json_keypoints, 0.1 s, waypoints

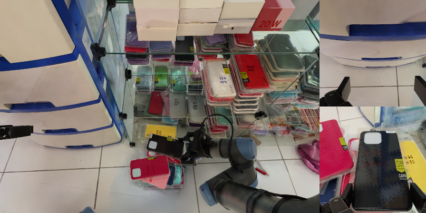R 404 -102 107, 20 75 -63, 97 -26 -1, 80. L 368 393 426, 47 0 -88, 3 -100 2, 88. Camera 162 -19 916, 50 -1 -87, -1 -100 0
{"right": {"points": [380.4, -191.5, 183.3, 356.0, -88.6, 107.8, 452.4, -114.7, 107.1]}, "left": {"points": [312.0, 393.5, 532.2, 369.5, 339.7, 426.9, 366.3, 447.2, 425.2]}}

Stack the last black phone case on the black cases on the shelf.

{"right": {"points": [380.5, -191.8, 183.5, 361.0, -90.2, 108.0, 447.6, -113.5, 107.6]}}
